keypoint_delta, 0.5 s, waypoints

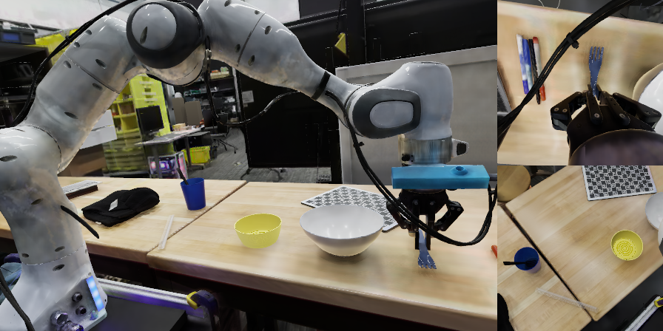R 310 341 577, -1 100 -1, -93 -1 37, 15. Camera 371, -3 23 97, 99 13 0

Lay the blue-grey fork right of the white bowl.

R508515502488500506515501495
